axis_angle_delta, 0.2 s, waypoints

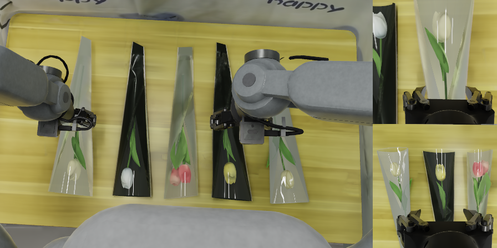R 332 -138 174, 1 -1 -100, -3 100 -1, 89. L 353 270 43, 0 0 -100, 0 100 0, 78. Camera 107 -29 1122, 24 1 -97, 5 -100 0

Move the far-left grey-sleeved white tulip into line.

right position: 0.0 0.0 0.0; rotation: 0.22 -0.55 -0.80 0.1; gripper: 8.9
left position: -0.1 -0.1 -2.3; rotation: -0.80 0.60 0.00 0.3; gripper: 7.6
